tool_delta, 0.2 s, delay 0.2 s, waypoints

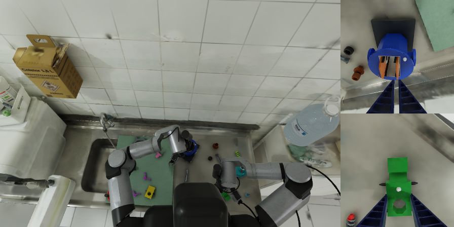R 277 1142 129, 14 97 -21, -83 0 -55, 38. L 82 1034 367, 22 95 21, -84 7 54, 9. Camera 1170, -1 88 48, 100 1 0

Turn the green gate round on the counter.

R490507468510498460462 L500500500500500500499
